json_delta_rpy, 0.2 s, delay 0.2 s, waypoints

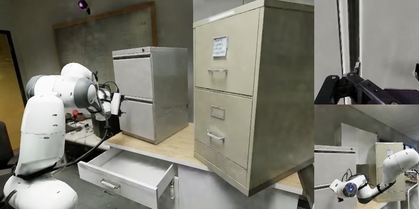R 721 304 284, 93 -10 -34, -34 4 -94, 87. Camera -168 -551 589, 81 54 -24, 54 -84 -5

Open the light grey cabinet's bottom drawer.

{"arm": {"position": {"x": 38.2, "y": -3.5, "z": -9.7}, "rotation": {"roll": -0.3, "pitch": -0.1, "yaw": 0.0}, "grip": 1.00}}
